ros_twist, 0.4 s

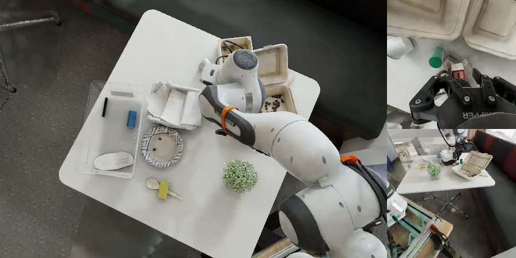R 661 -24 63, 1 21 -98, -100 7 0, 57. Camera 419 194 1244, 16 -9 -98, -48 -88 0

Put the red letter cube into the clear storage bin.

twist: {linear: {x: -0.001, y: 0.000, z: -0.001}, angular: {x: 0.00, y: 0.00, z: 0.00}}
gripper: {position: 0.057}
